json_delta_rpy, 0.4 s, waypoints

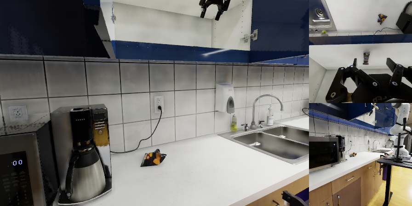R 565 -87 765, 52 0 -85, 0 100 0, 86. Camera -42 468 465, 91 -38 -13, -39 -92 -3

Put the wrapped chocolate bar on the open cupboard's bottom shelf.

{"done": true}
